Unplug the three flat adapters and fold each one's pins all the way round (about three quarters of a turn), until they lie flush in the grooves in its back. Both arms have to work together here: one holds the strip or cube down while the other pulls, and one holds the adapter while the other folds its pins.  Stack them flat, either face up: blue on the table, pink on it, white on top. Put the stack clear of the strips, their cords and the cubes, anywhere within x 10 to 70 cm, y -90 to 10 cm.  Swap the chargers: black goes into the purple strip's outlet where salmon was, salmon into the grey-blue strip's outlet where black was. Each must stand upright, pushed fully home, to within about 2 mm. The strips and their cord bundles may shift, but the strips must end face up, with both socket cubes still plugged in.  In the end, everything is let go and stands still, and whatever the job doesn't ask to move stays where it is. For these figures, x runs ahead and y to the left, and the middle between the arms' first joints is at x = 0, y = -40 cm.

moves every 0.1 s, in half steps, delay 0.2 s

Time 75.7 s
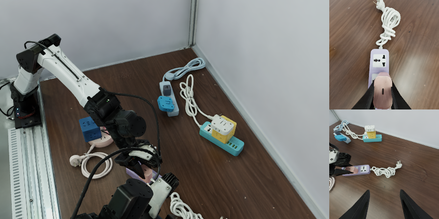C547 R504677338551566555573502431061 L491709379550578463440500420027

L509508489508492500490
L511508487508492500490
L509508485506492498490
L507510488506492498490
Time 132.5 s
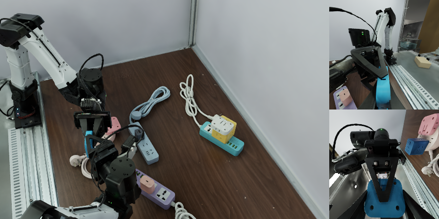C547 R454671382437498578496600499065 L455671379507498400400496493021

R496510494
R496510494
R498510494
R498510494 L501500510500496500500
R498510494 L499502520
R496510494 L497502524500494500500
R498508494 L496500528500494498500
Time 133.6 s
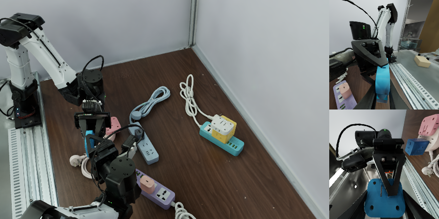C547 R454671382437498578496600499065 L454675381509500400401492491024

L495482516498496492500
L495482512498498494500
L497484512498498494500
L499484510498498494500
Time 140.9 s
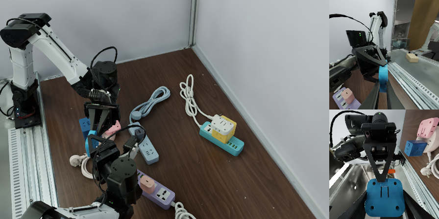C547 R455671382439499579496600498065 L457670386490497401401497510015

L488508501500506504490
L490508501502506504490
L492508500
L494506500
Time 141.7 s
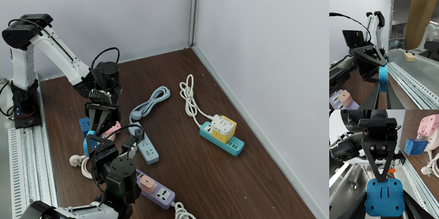C547 R454671382438499578496600498065 L456671386486497401401497514015

R504498500 L496506500
R504498500 L496506500
R504498500 L496506500
L496506500
L496506500500500504514
L496506500500500504508
L496506500500500504507
R500508498 L508498500500492500500
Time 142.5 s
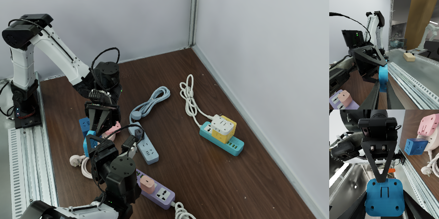C547 R453671382437499578496600499065 L456671386484497401401497516020

R504514500496506500490 L510490501500490498500
R504514500496506500490 L510490499500490498500
R504516500496506502490 L510490501500492498500
R504514500496506502490 L510490497500478496500
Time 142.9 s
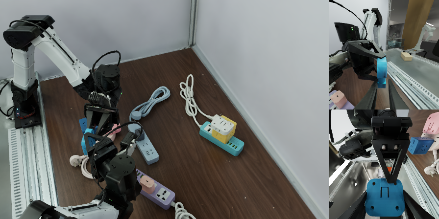C547 R453669382435498576497600501065 L454673386482497402402494518023

R502514498496506500490 L510490493498464494500
R502514498 L507492490498452494500
R500510498 L507486488498448492500
R502504500 L509480491497460490500
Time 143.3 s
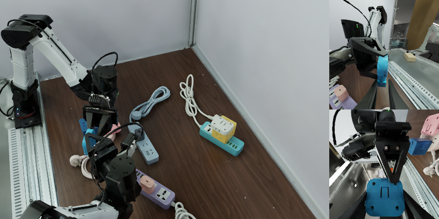C547 R453670382436498577497600500065 L455675386492499400401492508023

R504500502 L512476493495476490500
R504500502 L512476495495488488500
L508476498495494488500
L506476498495496488500
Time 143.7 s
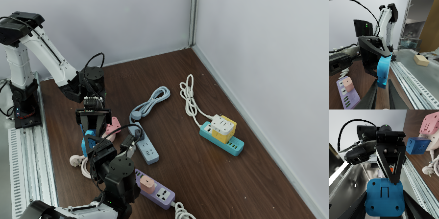C547 R453671382437499577497600499065 L454676386510501401401491490023

L502476496495498488500
L502478498495500488476
L502480498495500490476
L498482500498502492481
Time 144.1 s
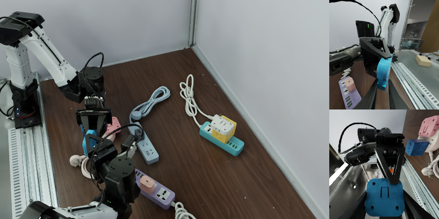C547 R453671383438499578497600499065 L455675385512500401401492488021

L500484500498502494482
R500504498 L498486500498512494482
R500504498 L498486500498522494490
R500504498 L498486500498530494490
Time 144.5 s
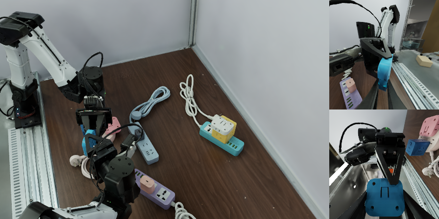C547 R453670382438499578498600500065 L455675385513499401401493488019

R500506500 L496488498498540496490
R502510502 L496492500498540498490
R500512502 L494494500498540500490
R498512502 L494494500500530500490
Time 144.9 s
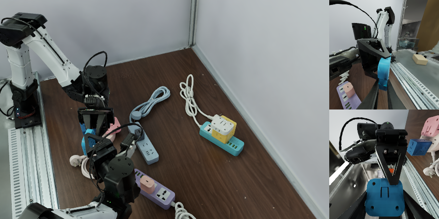C547 R453669382437498578498600501065 L455674385503498400400496497018

R498512502 L494494502500522502490
R500512504 L496494502500516502490
R500512504 L496496502500512502490
R500512504 L496496502500512502490
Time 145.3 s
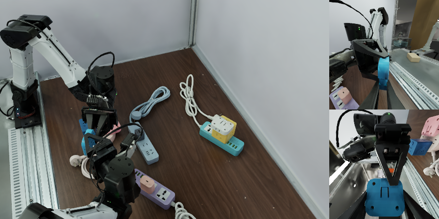C547 R453669382437498578498600501065 L455674384493498400400497507016

R500512504 L496496502500512504490
R500514504494500502490 L496496502500512504490
R500514504494500502490 L496498502500508504490
R500514504494500502490 L496498502500506504490
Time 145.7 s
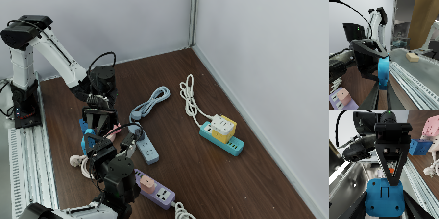C547 R453669382437497578498600502065 L455673384490498400401497510016

R500516504494500502490 L496498500
R500516504494500502490 L496498500
R500516504494500502490
R500516504494500502490
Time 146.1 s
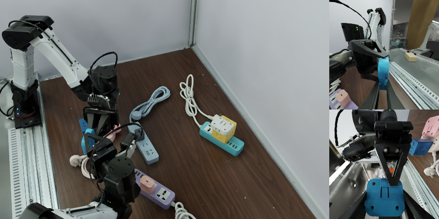C547 R453668382437497578498600502065 L456673384488497401401497512016

R500516502494500502490
R500518504494500502490 L496500500500502502514
R498518504494500502490 L496500500500500502508
R498518502494500502490 L498500500500500502507
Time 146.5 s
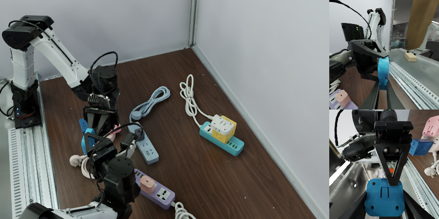C547 R453668382437497578497600502065 L456673384488497401401496512016

R500514502 L506508500500494498500
R502510502 L506510500500492494500
R502510502 L506508500500492494500
R502506502 L506510500500492496500
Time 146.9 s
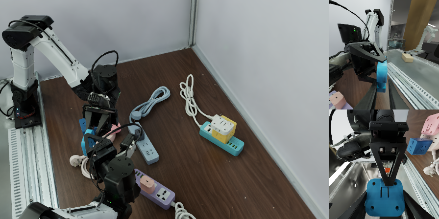C547 R453669382437498577497600500065 L454672384484497401402493516024

L506504500502478496500
R500496500 L504498500502466498500
R500494500 L504490500502454500500
R500492500 L504480500500448502500
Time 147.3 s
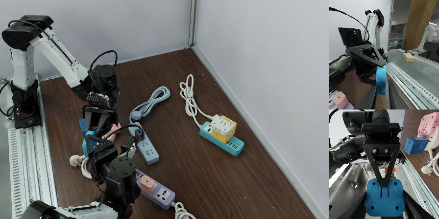C547 R453672382437499578496600497065 L455672385488497401401496512024

R500492500 L504484498500462502500
R502492500 L504490498500476502500
R504494500 L506494498500490502500
R504496500 L504500498500494504500
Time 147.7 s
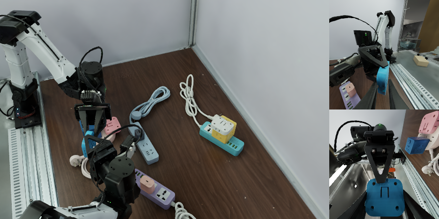C547 R453671382437499577496600498065 L454670386509498400400497491023

R502496500 L504504498500496504500
R502496500 L504502498
R500496500 L502502498500496504476
R500496500 L500502498500498504476
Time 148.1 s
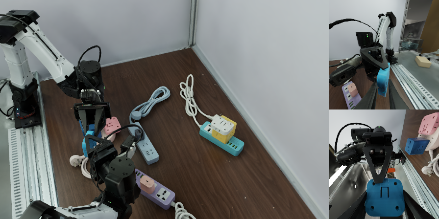C547 R453671382437499578496600499065 L455669386511497401401497489023

R500496500 L496502498500500502482
R500496500 L496502498500500502482
R500496500 L496502498500510502482
R500496502 L496502498500520502490
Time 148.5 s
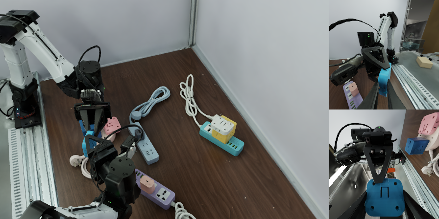C547 R453671382437499578496600499065 L455669386513497401401497487018

R500496502 L496502500500530502490
R500496502 L496502500500540502490
L494502500502544502490
L494502500502542502490
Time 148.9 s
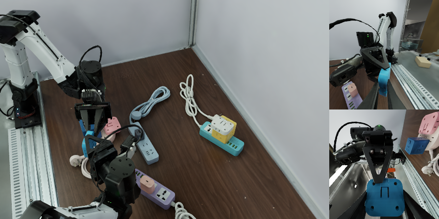C547 R453671382437499577496600499065 L455669386511497401401497489018

L492502498502532502490
L492504498500524500490
L492504498500518500490
L492504498500516500490
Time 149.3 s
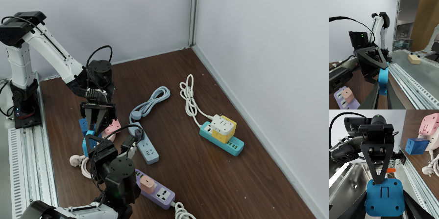C547 R453671382437498578496600499065 L456669386496498400400496504016

L492504498500516500490
L492504498500516500490
L492504498500514500490
L492504498500510500490
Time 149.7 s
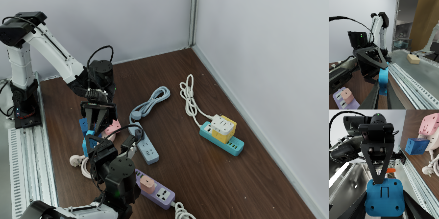C547 R453671382437498578496600499065 L456669385493497400400496507016

L494504500
L494504500
L494504498
L496504500
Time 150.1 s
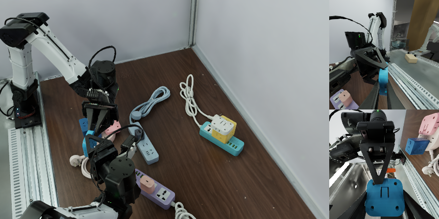C547 R453671382437498578496600499065 L456669385490497401401496511016

L496504500
hold
hold
hold
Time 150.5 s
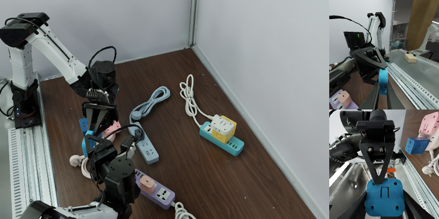C547 R453671382437499578496600499065 L455669385489497401401497512016

L498502500500500502525
L498502500500500502525
L498502500500500502523
R496498494 L514502503500490502500
R496498496 L524510531500490502500
R496498496 L529516556500490500500
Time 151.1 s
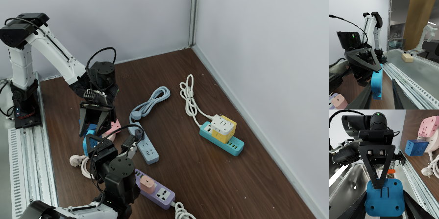C547 R454671383439499579497600499065 L453669385484497401401496516039

R496498496 L524526569504480504506
R496498496 L523532577506468508506
R496498496 L512530557511454511505
R496498496 L502514540512446507500
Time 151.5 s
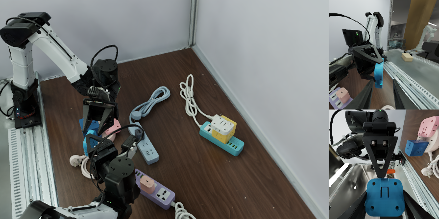C547 R454671383439499579497600499065 L454672391486497401401493514043

R499508484501492488490 L508504532514440503508
R500518474502490474490 L516506531514434503507
R504528460504486460490 L520516531516432507505
R501534454505484452490 L520524531517430509500
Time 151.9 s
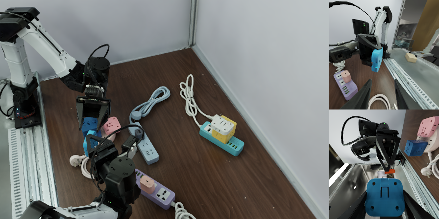C547 R454672382438500579498600499065 L450675397504502400401485496050

R499542452505480448490 L522522533517430511507
R497548452505478446490 L522520535517430511507
R495554448503476446490 L524522539517428513505
R492554442503476446490 L523524543517428515500
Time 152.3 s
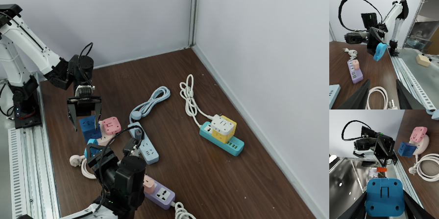C547 R456674377437512577520598502065 L447678400528511404406481471056

R492552440503476448490 L523526547517428515507
R494550440505478446490 L523528551517426515507
R496548442505478446490 L521530553517426515505
R499546444505478444490 L519530555519424517500
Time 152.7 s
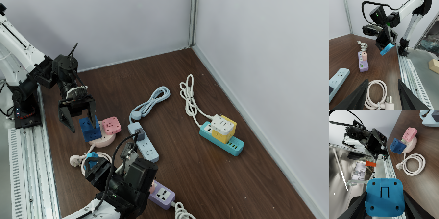C547 R456680370436527572544589506065 L445681402548520415417478448063

R501542446505478444490 L520530559519424515508
R503540446507480443490 L520530563519422515508
R505540448507480445490 L520530569519422515512
R505542446505480446490 L518530571519420515507
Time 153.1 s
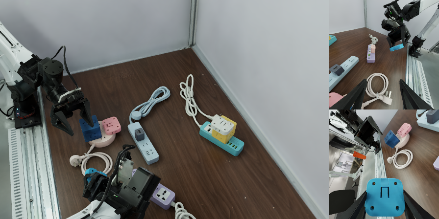C547 R455687362440543567566575512065 L442684404565531430434478428070

R500554442501480448490 L516524573519420513505
R498562438497482450490 L516514571517420509500
R498564438497482450490 L518498571514420505507
R500560440499482450490 L520490569514420501507
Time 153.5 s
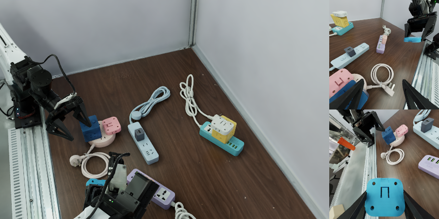C547 R457690356449555566583552521065 L438692408575546452456480412079

R502558442499482450490 L518492567514420501505
R505558444499482450490 L514496569516420501500
R505560448499482448490 L510496570516422501500
R505560452499482450490 L508492570516424501500
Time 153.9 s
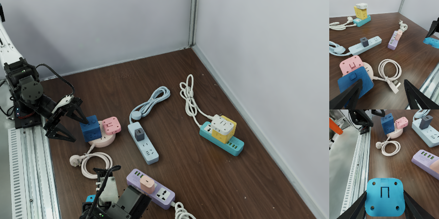C547 R457696348460566564592529527065 L436694411581554477482486403086

R504546468500486462490 L510484562514438495500
R502540492501490476490 L508482558512446493500
R497536510499494486490 L507480554511454489500
R493538516500494494490 L509480548511460489500
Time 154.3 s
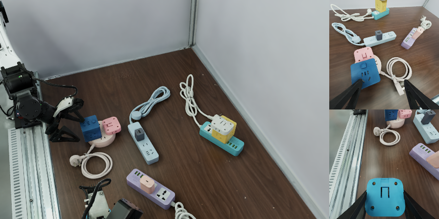C547 R457703341472573562594508533065 L435697415579562502508492401086

R487538517498494498490 L511476541513464487500
R487538513 L510476537511468487500
R487532509 L510476535511474487500
R486528505496500504490 L508478536513472489500
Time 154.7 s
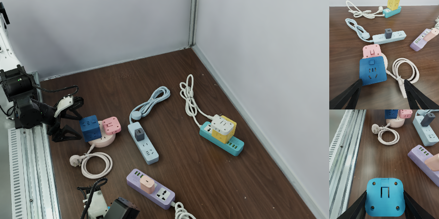C547 R458705343475574563594502535065 L433698418576563514522495403086

R488524501494500506490 L506482536515468491500
R488524499494500506490 L506482536518466493500
R486524497492500506490 L510476531515472489500
R486524497492500506490 L512470531511480485500
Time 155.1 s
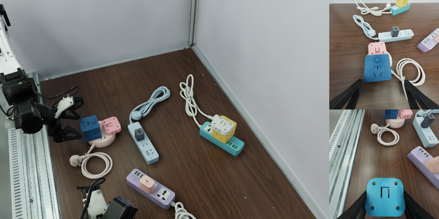C547 R458706345476574563593500536065 L432699419572566524532499405086

R488522495494500506490 L516466529511486481500
R492514496496500504490 L517464523511490481500
R498504498 L519464519511492481500
L521464517511494481500
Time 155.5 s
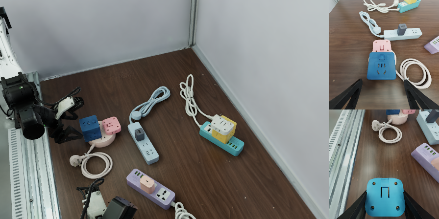C547 R456709344474575561593503536065 L431700421568567530539501408086

L521466515509496481500
L517474513509498483500
L513482511507498488500
L508486507505498490500
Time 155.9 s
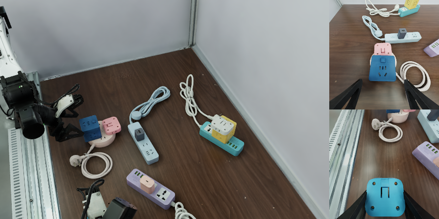C547 R456710344474575561594503535065 L432698421570564532541501409086

L506490506504500494500
L502496502
hold
hold
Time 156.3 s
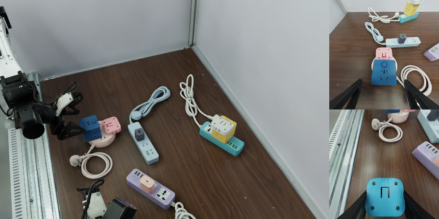C547 R456710344474575561594503535065 L433696423573559535542502409086

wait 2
R493506518
R486516537
R479526555
R484528563500504498490
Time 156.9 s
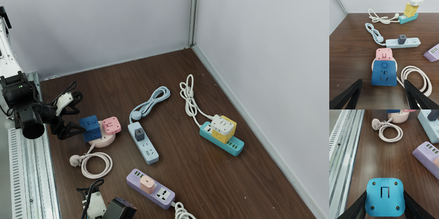C547 R455710345473575560593504536065 L433696423573559535542502409086

R497516554502508496490
R505508554506510494490
R511502553508510494490
R513496547508508494490
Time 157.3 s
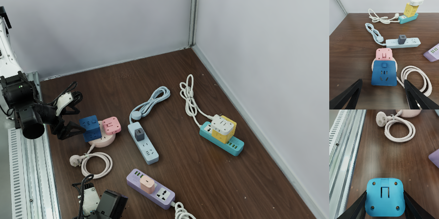C547 R450716350470577556592508539065 L433696423573559535542502409086

R514492537508508494490
R516486529508508494490
R515484523508506494490
R513486519506504496490
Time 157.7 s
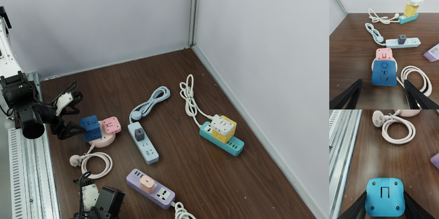C547 R449718354471577557593507537065 L433696423573559535542502409086

R511494517506504496490
R511502517506504496490
R511504515506504496490
R509510511
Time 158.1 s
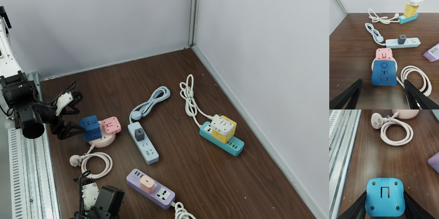C547 R450718355472576558593506537065 L433696423573559535541502409086

R506512508
R504516504
R504522500
R502524496
